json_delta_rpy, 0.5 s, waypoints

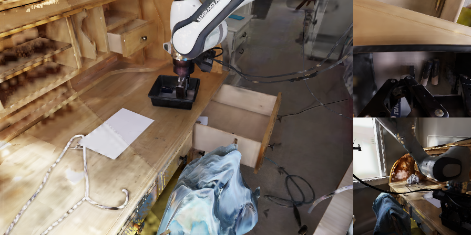R 673 24 16, 0 0 -100, -53 85 0, 54. Camera 148 613 525, 55 -58 -60, -73 -69 0

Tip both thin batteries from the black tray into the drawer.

{"arm": {"position": {"x": 1.7, "y": 0.5, "z": -2.5}, "rotation": {"roll": -0.4, "pitch": 0.2, "yaw": -0.3}}}
